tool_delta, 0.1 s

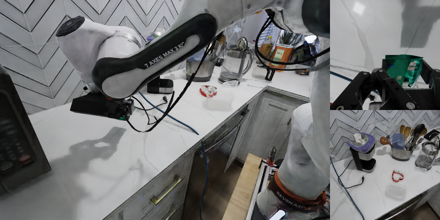R -147 356 519, 14 91 38, -97 5 24, 55. Camera 458, 3 53 85, 100 -5 0

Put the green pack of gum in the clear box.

R466452487492504473461
